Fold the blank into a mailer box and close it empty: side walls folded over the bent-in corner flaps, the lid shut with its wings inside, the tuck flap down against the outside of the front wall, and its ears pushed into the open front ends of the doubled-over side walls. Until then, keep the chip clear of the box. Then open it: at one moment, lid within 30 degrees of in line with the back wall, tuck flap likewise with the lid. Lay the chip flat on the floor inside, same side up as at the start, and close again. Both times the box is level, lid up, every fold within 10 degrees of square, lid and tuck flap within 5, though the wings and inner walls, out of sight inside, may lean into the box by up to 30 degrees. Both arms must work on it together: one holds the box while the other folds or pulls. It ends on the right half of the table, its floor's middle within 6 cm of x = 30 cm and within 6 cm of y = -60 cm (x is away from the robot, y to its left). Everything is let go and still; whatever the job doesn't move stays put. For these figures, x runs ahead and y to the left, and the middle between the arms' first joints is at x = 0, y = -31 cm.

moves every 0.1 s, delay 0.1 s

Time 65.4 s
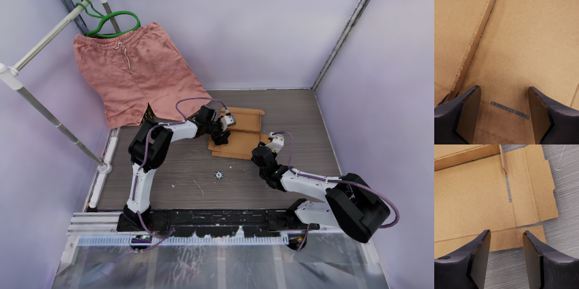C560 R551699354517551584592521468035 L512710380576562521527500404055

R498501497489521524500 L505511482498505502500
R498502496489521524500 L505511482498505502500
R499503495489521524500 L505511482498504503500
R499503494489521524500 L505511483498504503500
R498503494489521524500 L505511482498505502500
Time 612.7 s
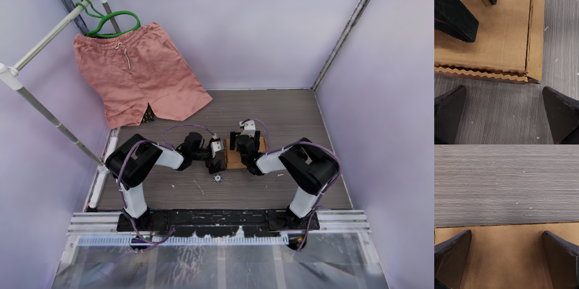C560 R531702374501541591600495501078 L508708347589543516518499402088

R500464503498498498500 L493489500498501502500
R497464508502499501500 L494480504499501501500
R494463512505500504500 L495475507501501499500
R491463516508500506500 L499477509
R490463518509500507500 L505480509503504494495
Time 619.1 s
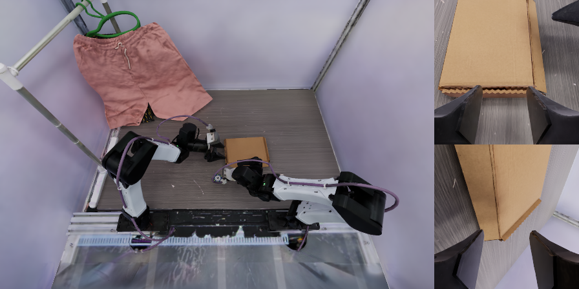C560 R541698339494561579498421561050 L509697352596528507508500400052

R507515498501500498500
R508513499
R510512498
R511515497500500496500
R512516496500500495500
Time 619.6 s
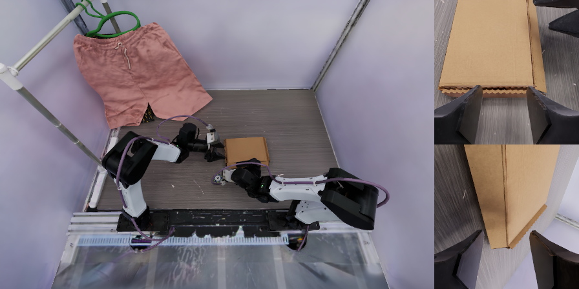C560 R540702340492560580499420560050 L509697352596528507508500400052

R513514496499500495500
R514511496499500494500
R514508496499500495500
R513507496499500495500
R514507496499501495500
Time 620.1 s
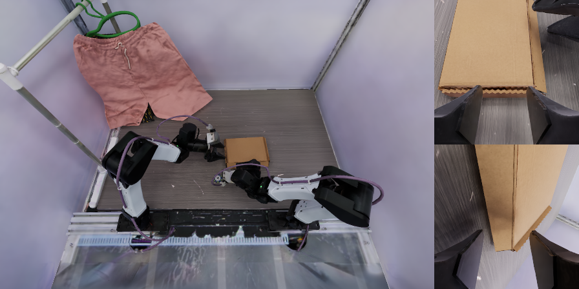C560 R540703340493561579498420561050 L509697352596528507508500400052

R513507495499500495500
R513507496499500495500
R512506496499500495500
R509503498500501497500
R504500499
R503499500
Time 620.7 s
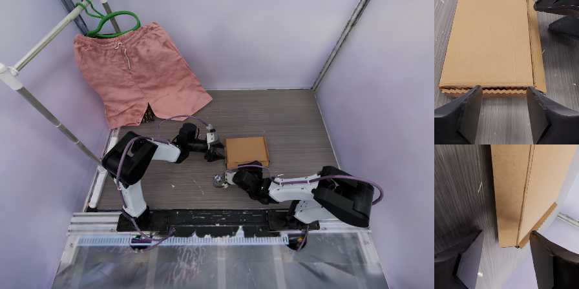C560 R543705339495562579495421562050 L509697352596528507508500400052

hold
hold
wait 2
R499501502
R498502503500499501500
R497503505
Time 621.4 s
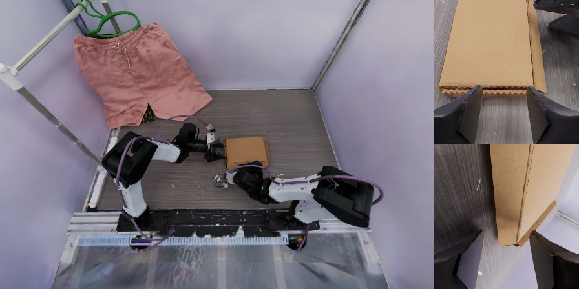C560 R544705339496561579495421561050 L509697352596528507508500400051

R496504506
R494504508
R494504509
R493503510499497501500
R491503510499497502500
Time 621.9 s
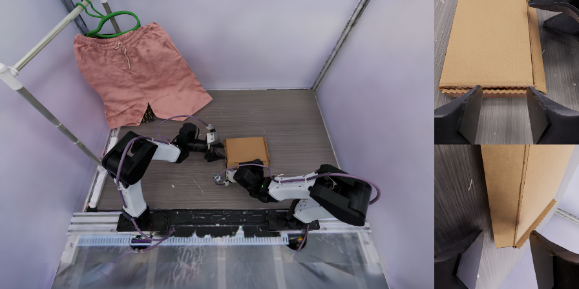C560 R545705342499560580495420560050 L509697352596528507508500400051

R489502508499496502500
R488502509499496503500
R488502510499497503500
R489502509499497503500
R488501507498497503500
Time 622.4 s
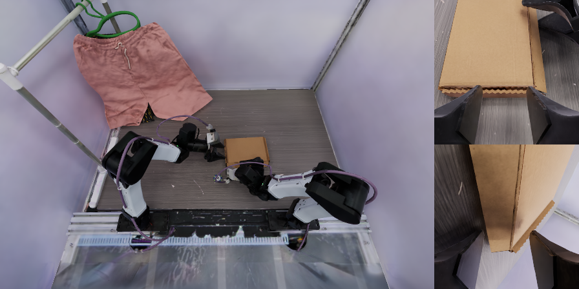C560 R546706344500560580494421560050 L509697352596528507508500400051

R487500505499497504500
R487499504499497504500
R486499504499497504500
R486499504499497504500
R486499504499497504500
R487499504499498504500
R489499503499498504500
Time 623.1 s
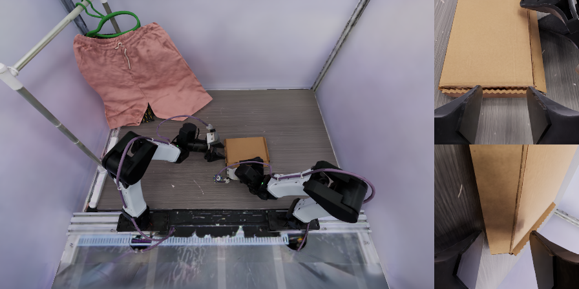C560 R545707345498561579494421561050 L509697352596528507508500400051

R493499502
R497499501
hold
hold
hold
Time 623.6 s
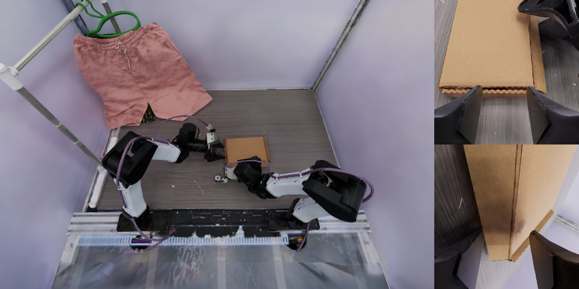C560 R543707345495562578495421562050 L509697352596528507508500400051

hold
R502498500
R502496499500501499500
R502494499
R502492499
R504491498
R505491496
R504491496
R504491495
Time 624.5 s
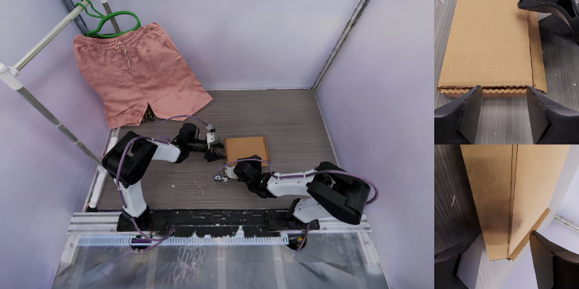C560 R543704345495562579495421561050 L509697352596528507508500400051

R503493495500501499495
R503495494500501499495
R503497493500501499490
R502498492501501499490
R502498493501500499490
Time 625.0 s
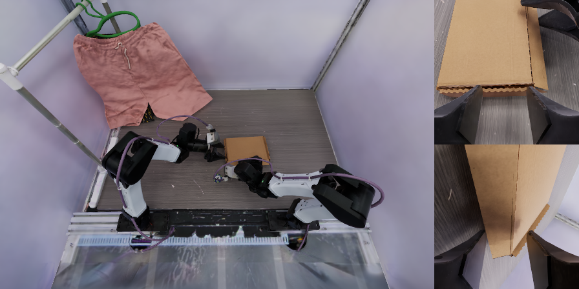C560 R543703344495562578496422562039 L509697352596528507508500400051

R503497495501500498490
R505497496501501498490
R505497496501501498493
R505498496
R505498497
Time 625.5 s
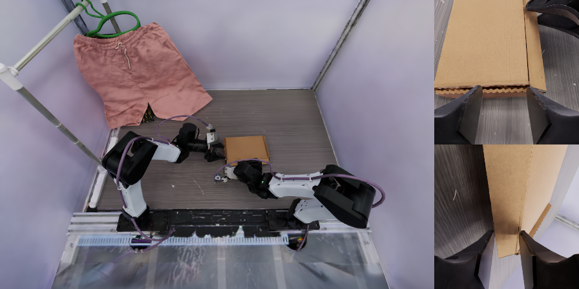C560 R542703344494562578496422562026 L509697352596528507508500400051

R505499498
R505501498
R504502499
R502502499
R501502499
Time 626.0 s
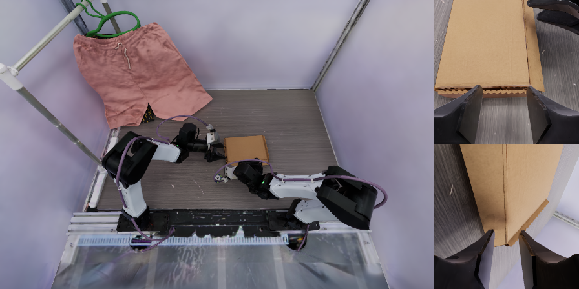C560 R543702343496561579496421561026 L509697352596528507508500400051

R501502499
R501503499
R501503499
R501502499
R501502499
R501502499
R501502499
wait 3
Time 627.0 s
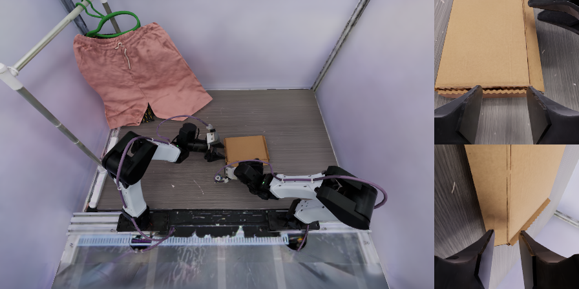C560 R544702343496561579496421561026 L509697352596528507508500400051

hold
R499500499500499500523 L502501503
R500499498500499499523 L505502505500499500500
R500498497500499499517 L507503507
R500497497 L509504509
R500496498500498500500 L509507510499498500500
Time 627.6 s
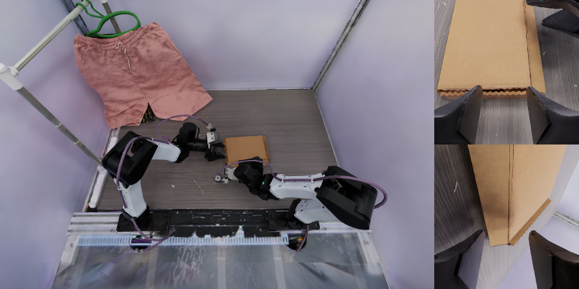C560 R543702343496561579495421561049 L509696353596527508508501400051

R500495498501499501500 L508511510
R499500500501499502500 L507510507
R497506501 L506507506
R498512501 L506506504
R497515502 L506507504
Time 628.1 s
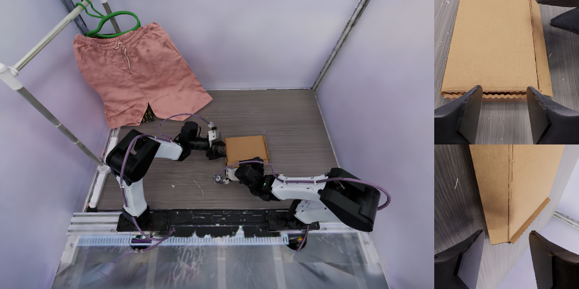C560 R544703342495561579495421561049 L510697355596528508509499400051

R498512502500499500500 L505510503
R496506503 L505512503
R494500508 L505510502
R493498511501498502500 L504508502
R494499510 L504506502
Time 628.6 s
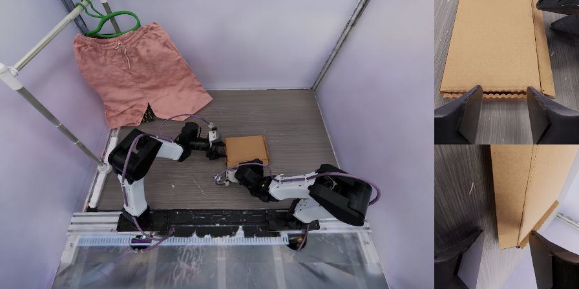C560 R544706342496562579493421561049 L510699355596528509509499400051

R494499512 L504506501
R493498513 L504507501
R494498513 L504507501
R493497514 L504506501
R492498514 L503503500
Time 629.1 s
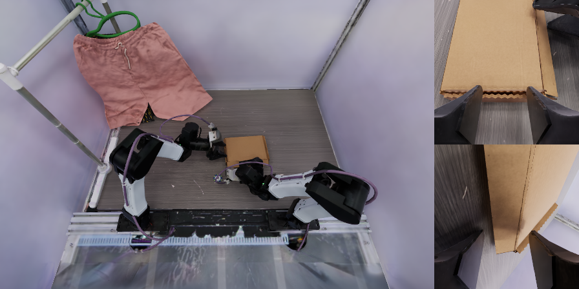C560 R545707344496562579493421561049 L511700356596528509510499400051

R492498514 L503499500
R492498511 L502497501
R492498508500500502500 L501498501
R492498507
R492498507
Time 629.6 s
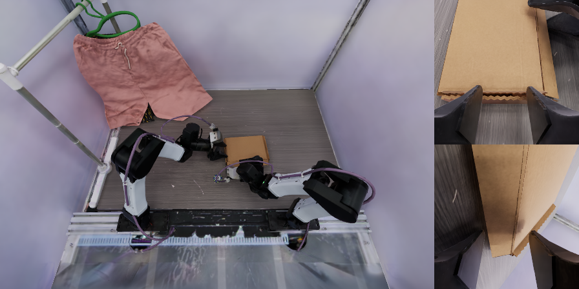C560 R545707346496561579493421561049 L512700356596528509510500400051

R492498506
R493498505
R495498504
R497499503
R499499502
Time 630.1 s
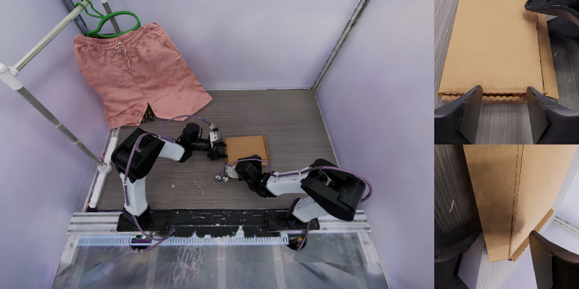C560 R543707347495562579493421561049 L512700356596528509510500400051

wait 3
L500501500
L500503500
L500505500
L499507500
L499508500
L499508500
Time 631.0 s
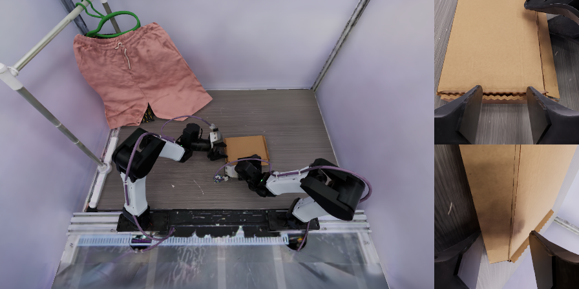C560 R543707348495562579494421561049 L512701356596528509510500400051

L498508499
L498508499
L497508498
L497508498
L497508497
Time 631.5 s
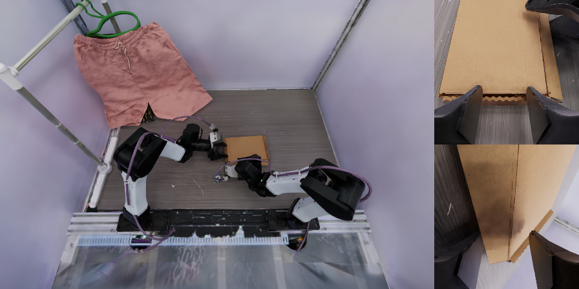C560 R543707348495561579494421561049 L512701356596527510510501400051

L497508498
L497508497
L497508497
L497507497
L497506497
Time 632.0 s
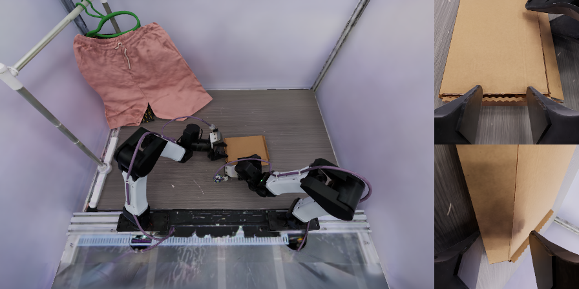C560 R543707348495561579494421561049 L512702356596526510509501400051

L497506497
L497505497
L498505497
L498504496
L498504497
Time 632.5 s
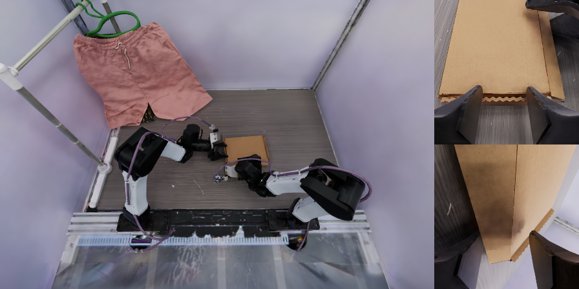C560 R543707348495561579494421561049 L512702356596526509509501400051

L498504497
L498504497
L498504497
L498504497
L498503498
R501498499 L498504497
R502497498499500499500 L499503498
R502495498 L499503498
R502493498 L499502498
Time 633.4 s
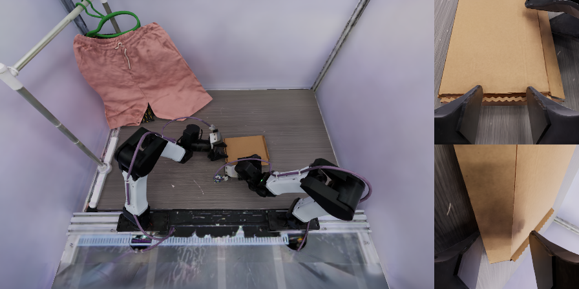C560 R543706348495561579494421561049 L512702356596526510510501400051

R502491497 L499502498
R502491497 L499502498
R500490497 L499502498
R499489497 L499503498
R497490499 L499503498
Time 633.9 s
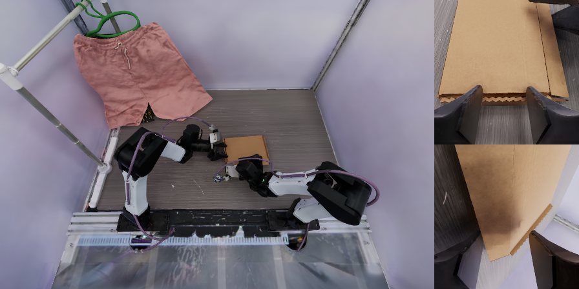C560 R544704347495562578494422562049 L512702356596526509509501400051

R496491500501499501500 L499502498
R496493501 L498502499
R496493501 L498502499
R496493501 L498503499
R496493500 L499503498
R496493501 L499503498
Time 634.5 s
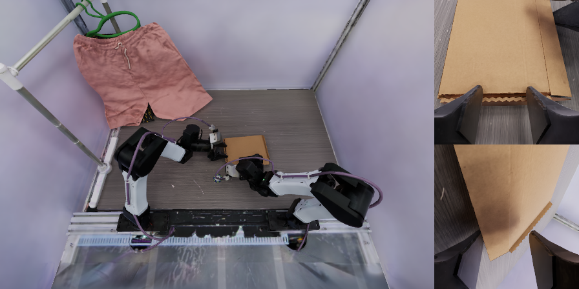C560 R544703347496562578494422562050 L512702356596526509509501400051

R496494501 L499503498
R497496500 L499502499
R497498500 L499503499
R497498501 L499502499
R497499501 L499503499
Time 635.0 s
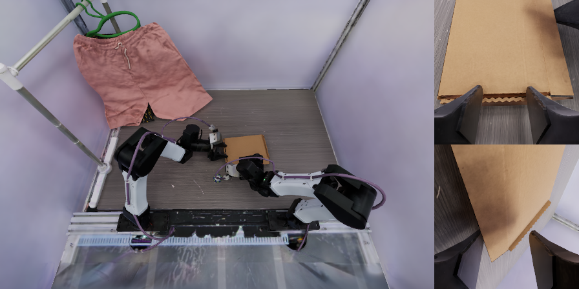C560 R544702347495561579495421561050 L512702356596526509509501400051

L499503499
R500502499 L499503499
R501503498 L499503499
R501503498 L499502499
R501503499 L499502499
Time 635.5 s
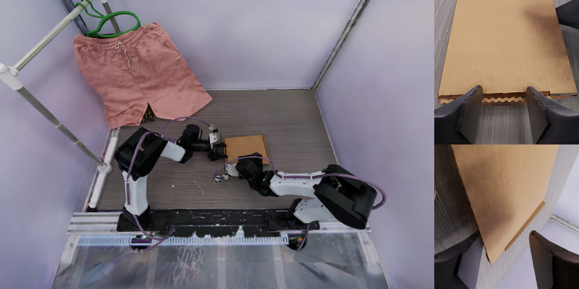C560 R543701347494561579494421560050 L512702356596526509509501400051

R502503499 L499503499
R502503499 L499503499
R502502499 L499503499
R502503499 L499502499
R502503499 L499503499
R502503499 L499502499
R502502499 L499503499
R501502499 L499502500
R501502499 L499502499
R501502499 L499503499
R501503498499500499495 L499503499
R501503497499499499495 L499503499
R502503497499499499490 L499503499
R502504496499499499490 L499503499
R502504495499498500490 L499503499
R501503495499498500490 L499503499
